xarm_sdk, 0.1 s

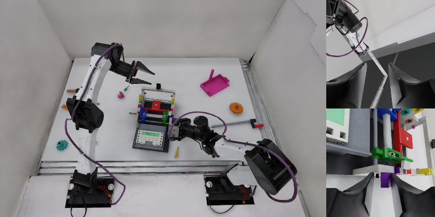R 269 -68 99, 47 81 -35, 70 -11 70, 26. L 362 33 322, -19 -91 -37, 78 -37 50, 39. Camera -170 -14 946, 53 -1 -85, -1 -100 0
right.set_servo_cartesian([268.6, -68.2, 98.7, 116.3, -38.6, 132.6])
right.set_gripper_position(234)
left.set_servo_cartesian([361.9, 33.3, 321.8, 126.6, 51.4, 18.5])
left.set_gripper_position(352)

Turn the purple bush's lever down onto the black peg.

right.set_servo_cartesian([260.6, -73.9, 81.1, 117.4, -37.4, 131.2])
right.set_gripper_position(241)
